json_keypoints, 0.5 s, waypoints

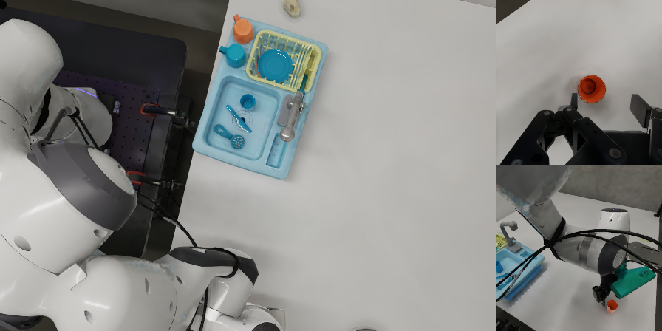R 451 -392 91, -20 -20 -96, -80 61 4, 67. Camera 434 -72 1053, -1 6 -100, 98 20 0
{"arm": {"points": [474.4, -368.4, 205.9, 485.1, -418.3, 89.0, 416.1, -365.8, 92.4]}}

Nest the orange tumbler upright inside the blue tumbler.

{"arm": {"points": [472.3, -381.7, 161.9, 485.9, -433.8, 46.4, 417.0, -382.0, 47.0]}}
